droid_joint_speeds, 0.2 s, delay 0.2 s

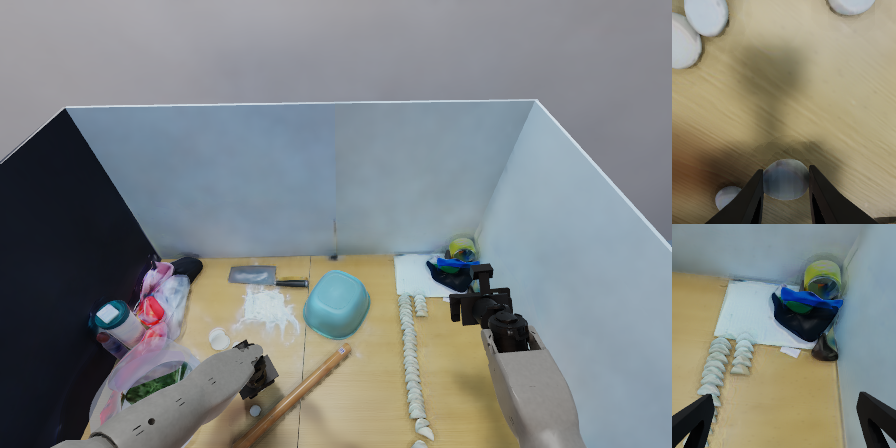R joints 6 -8 1 98 1 -41 0, 594 -277 290, 78 -7 -62, 3 -99 14, 89. L joints 23 38 -64 -67 119 16 -49, 466 277 36, 8 5 -100, 57 -82 0, 27. Torso joints -37. Base. Camera 157 61 1020, 68 0 -73, 0 -100 0

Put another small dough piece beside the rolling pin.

[0.00, 0.00, 0.00, 0.00, 0.00, 0.00, 0.00, 0.01, -0.01, 0.01, 0.00, 0.00, 0.01, 0.00, -0.01, 0.71, 0.000, 0.000, 0.000, 0.00]
